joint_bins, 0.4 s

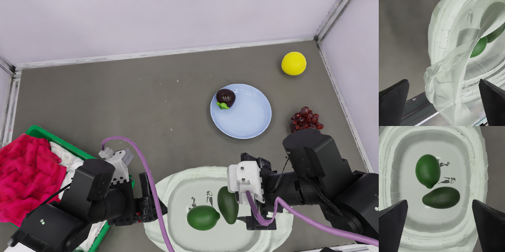R joints 27 64 65 -56 -39 -44, 191 -113 217, 9 76 -64, 99 -12 -1, 79. L joints -32 72 53 -41 21 -37, 197 92 134, 20 -54 -82, -5 -84 54, 86. Camera 146 -3 757, 38 -5 -93, -13 -99 0

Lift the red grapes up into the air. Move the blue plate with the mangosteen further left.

61 154 161 95 153 113 251 145 150 183 87 133 134 194
